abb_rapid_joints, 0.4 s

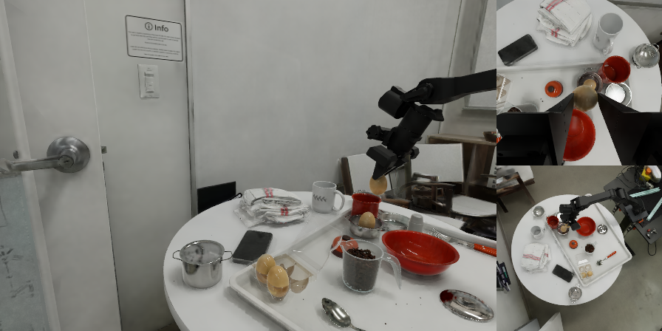R joints -12 132 120 -54 -6 -13, 538 -98 203, 42 2 -91, 4 -100 0, 34. Camera 175 659 419, 75 -61 -25, -63 -78 2
MoveAbsJ [-12.3,132.4,120.4,-54.0,-6.3,-13.4], vmax, fine, tool0;
g_MoveTo 34.1;

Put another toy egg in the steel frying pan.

MoveAbsJ [-24.5,149.3,133.2,-51.2,-0.7,-0.3], vmax, fine, tool0;
g_MoveTo 28.5;
